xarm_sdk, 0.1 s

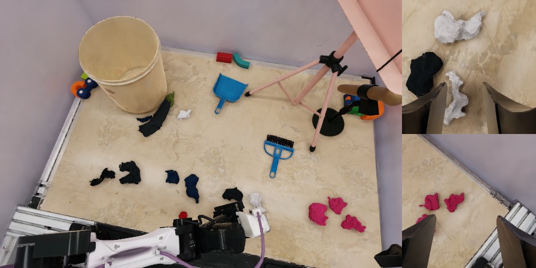R 118 -437 242, 58 -68 -46, -76 -65 0, 73. L 151 -100 45, 41 -64 -65, -87 -49 -7, 42. Camera 147 10 755, 32 6 -94, 19 -98 0
right.set_servo_cartesian([117.5, -437.4, 242.0, -179.5, -62.8, -50.3])
right.set_gripper_position(687)
left.set_servo_cartesian([151.1, -99.6, 44.9, -173.4, -49.1, -65.7])
left.set_gripper_position(396)

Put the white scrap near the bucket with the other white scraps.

right.set_servo_cartesian([117.5, -437.4, 242.0, -179.5, -62.7, -50.2])
right.set_gripper_position(694)
left.set_servo_cartesian([159.0, -86.8, 81.2, -173.5, -47.1, -64.4])
left.set_gripper_position(478)
